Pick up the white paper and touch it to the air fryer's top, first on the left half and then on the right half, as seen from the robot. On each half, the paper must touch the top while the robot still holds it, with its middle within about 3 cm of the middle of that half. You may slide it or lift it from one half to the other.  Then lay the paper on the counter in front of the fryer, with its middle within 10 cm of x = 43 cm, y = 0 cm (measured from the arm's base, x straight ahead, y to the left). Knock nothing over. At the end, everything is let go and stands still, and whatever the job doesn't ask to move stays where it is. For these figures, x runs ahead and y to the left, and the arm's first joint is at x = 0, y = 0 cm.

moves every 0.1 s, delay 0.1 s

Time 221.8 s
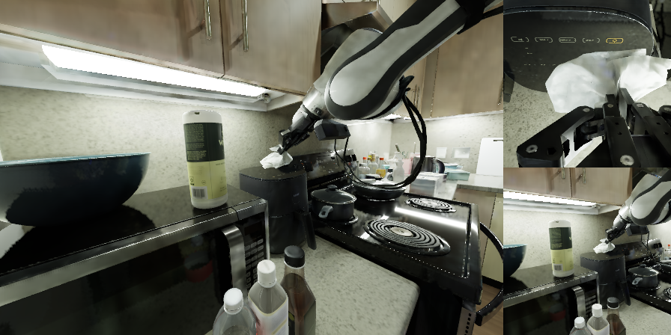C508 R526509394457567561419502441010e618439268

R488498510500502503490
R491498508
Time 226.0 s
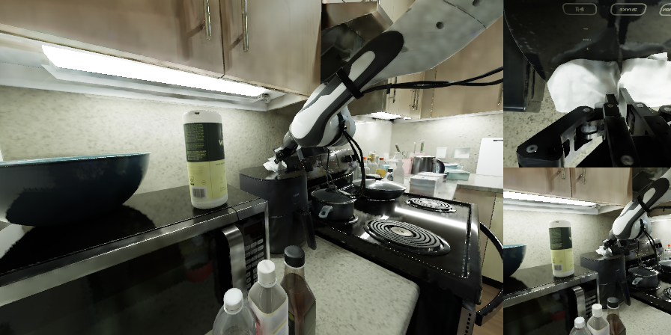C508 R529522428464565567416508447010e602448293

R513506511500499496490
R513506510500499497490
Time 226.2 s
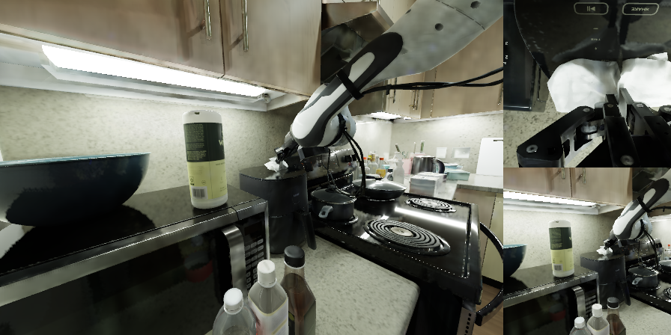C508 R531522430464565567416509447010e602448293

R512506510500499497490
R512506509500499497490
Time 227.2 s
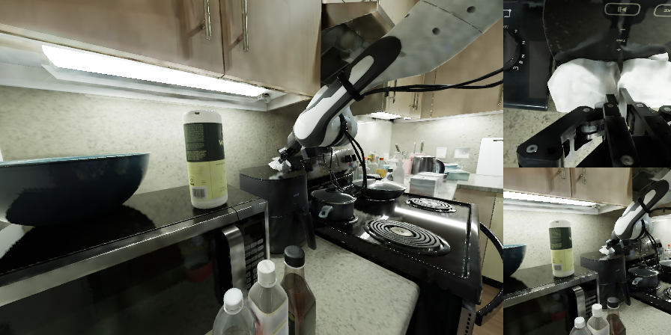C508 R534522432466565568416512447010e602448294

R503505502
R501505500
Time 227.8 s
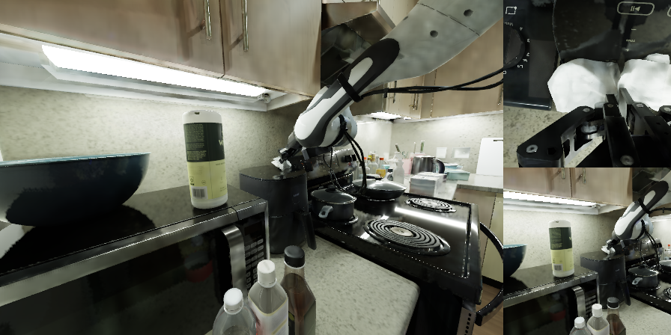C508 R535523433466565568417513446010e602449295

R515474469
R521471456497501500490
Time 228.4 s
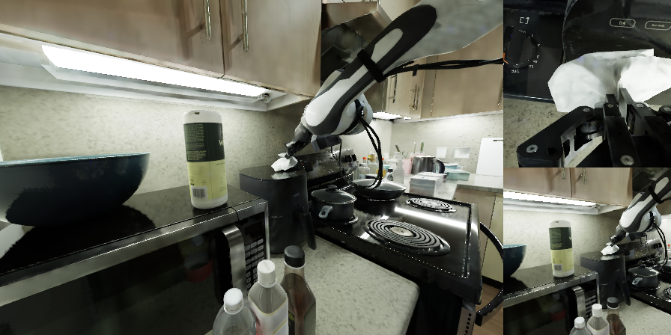C508 R542516422468569565418513445010e609443283

R524488436494502500490
R524490436494502500490
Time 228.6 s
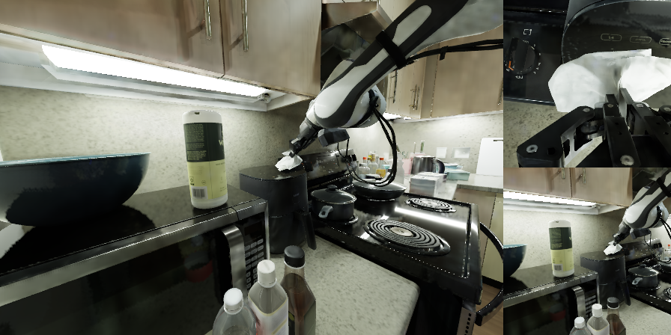C508 R545515414469572562418513444010e613440277

R524491437494502500490
R524490437494502501490
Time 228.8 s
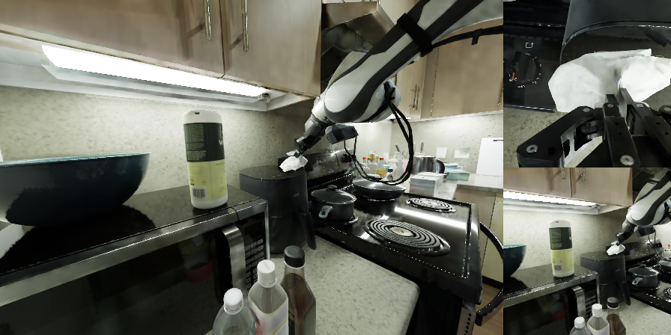C508 R548515407470574560418512444010e617439271

R523492437494502501490
R522494437494502500490
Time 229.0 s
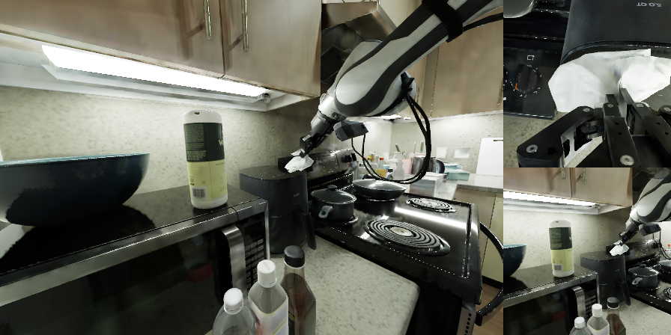C508 R551514400471576557419511443010e620438265

R520496437494502500490
R518504439494503500490
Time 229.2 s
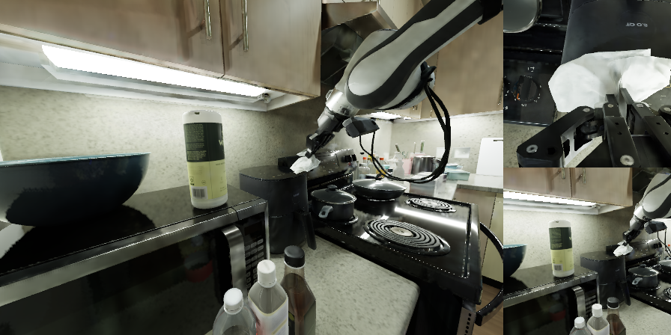C508 R554514393472579554419511442010e624438259

R517510441494503500490
R517516444493503499490
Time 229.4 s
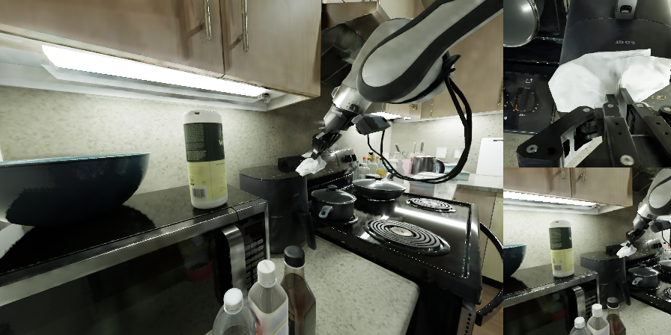C508 R556516386473581551419510442010e627439253

R514523450493503499490
R511529456492503498490
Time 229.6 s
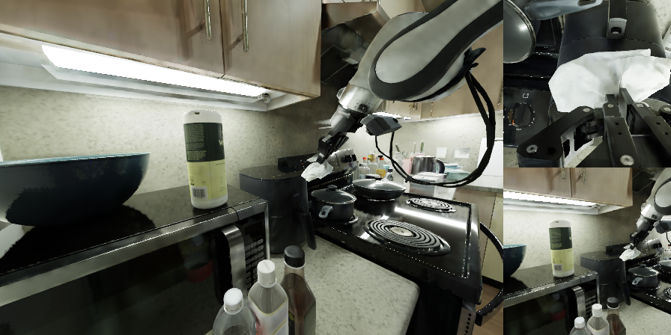C508 R558520379474584548419508442010e629439250

R508533460492503498490
R504537466492503498490
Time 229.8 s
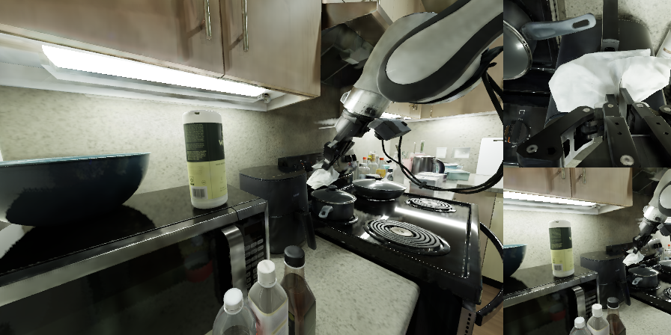C508 R560525374476587544419508441010e630439248

R501540472493503498490
R499541475493503498490
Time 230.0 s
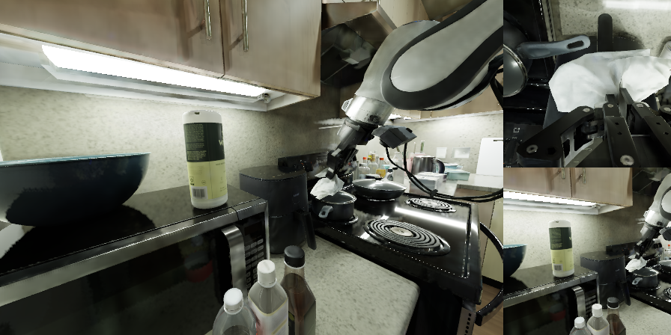C508 R561531370478589540420507441010e629439248

R497544479493503498490
R495545482493503499490
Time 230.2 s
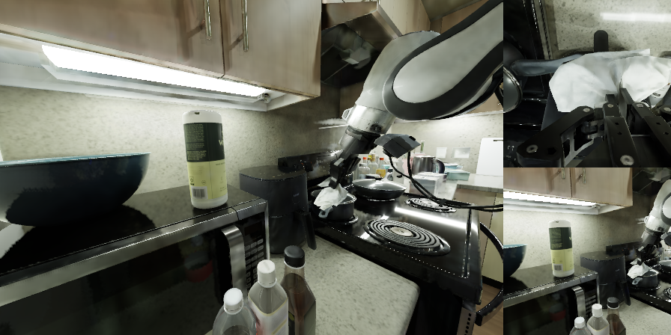C508 R561538367480591536420506441010e628439249

R493545484494503499490
R492545485494503499490
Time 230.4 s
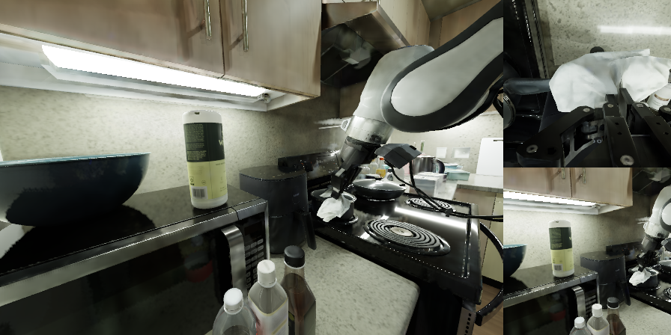C508 R562545364483593531420505440010e627439252

R490545486495503499490
R490545487495503500490
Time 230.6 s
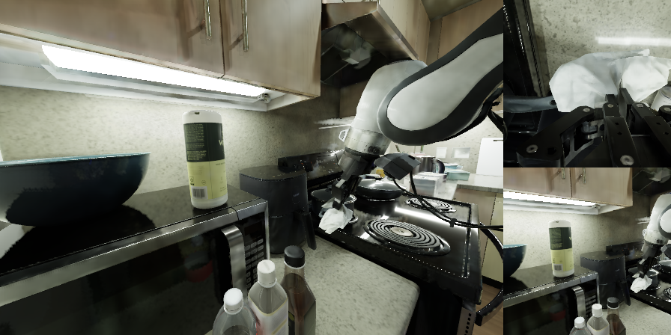C508 R562553362485595527420505440010e624438256

R490546487495503500490
R490546487495504500490
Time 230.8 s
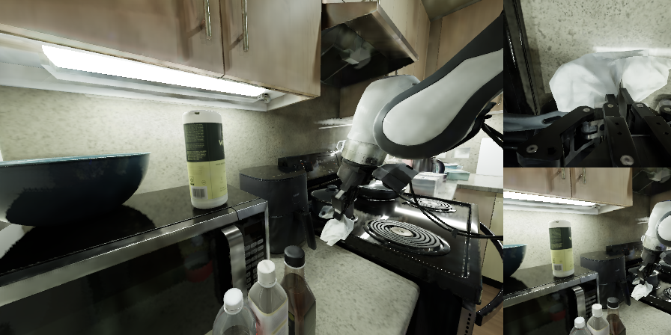C508 R561560360487596524421504439010e622438260

R490546487495504500490
R489546488495504500490
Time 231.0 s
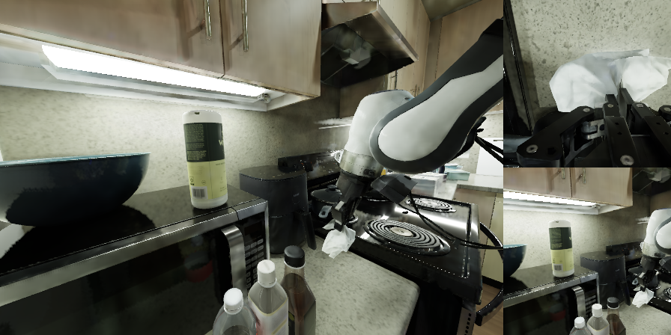C508 R561567358489597520421504439010e619438265

R489547488495504500490
R489545489495504500490
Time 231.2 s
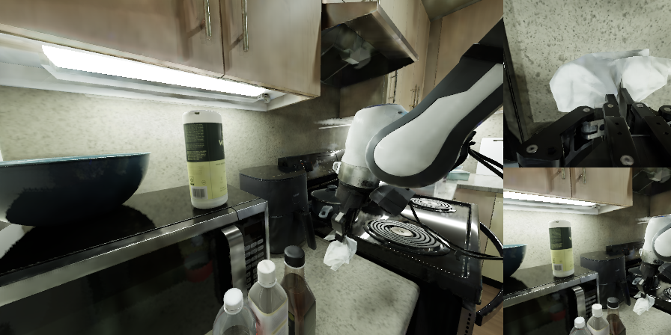C508 R561574356491598516421503439010e615439270

R489544493497504501490
R489539496500505502490
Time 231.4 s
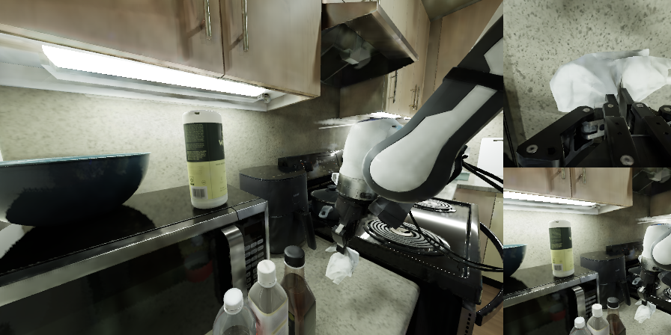C508 R561581354493599513421502439010e612440275

R489534499501505503490
R490522500502505503490
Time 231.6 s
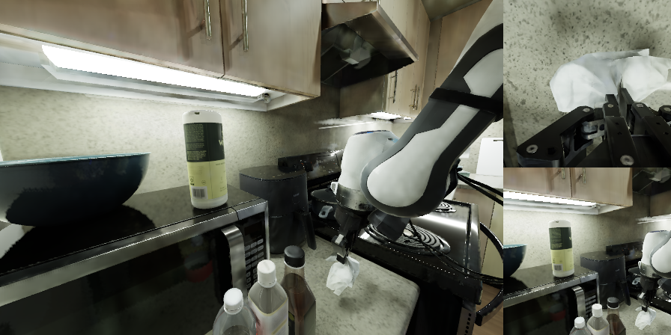C508 R561587353493599512421502439010e609442279

R490517501502504504490
R490513502502504504490
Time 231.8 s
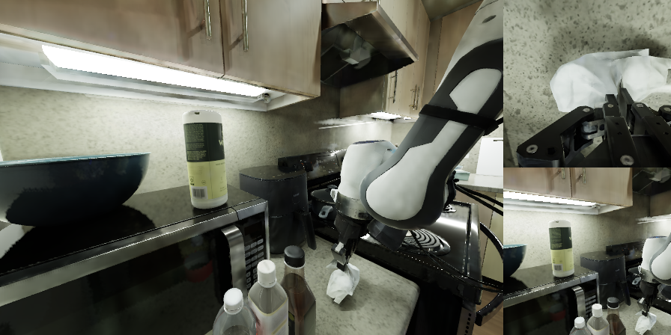C508 R561591353493599512421502439010e607443282

R491512502503504504490
R492511503503503503490
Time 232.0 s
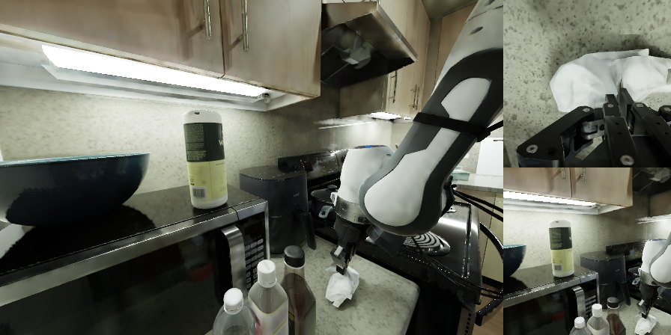C508 R561593353493599512420501440010e605444284

R493509503503502503490
R493507503503502503490
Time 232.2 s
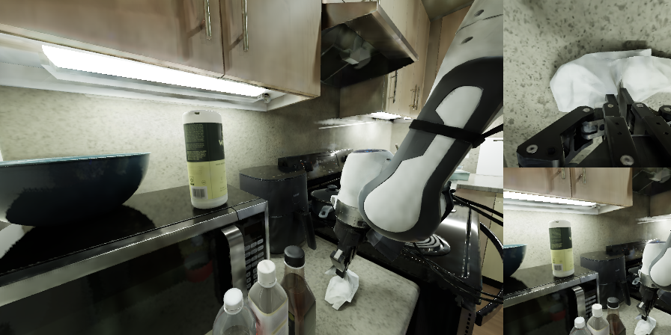C508 R561596353493599512420501440010e604444286

R493506503503502503490
R493506503503502503490
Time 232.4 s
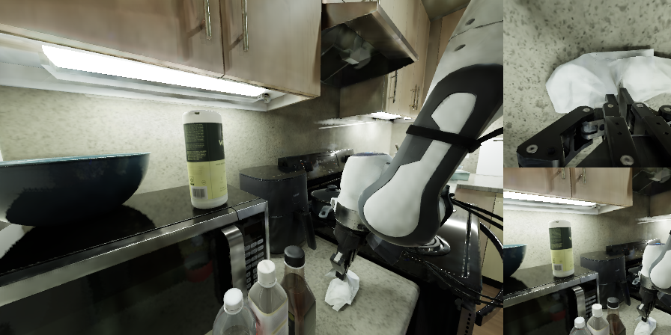C508 R560597353492599512420501440010e603445287

R494505503503502503490
R494502503503502502490
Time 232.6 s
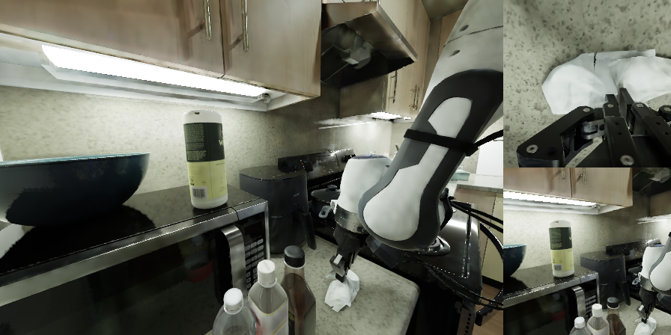C508 R560599352492599512420501440010e602446289

R494499503503502502490
R494497504503502502490
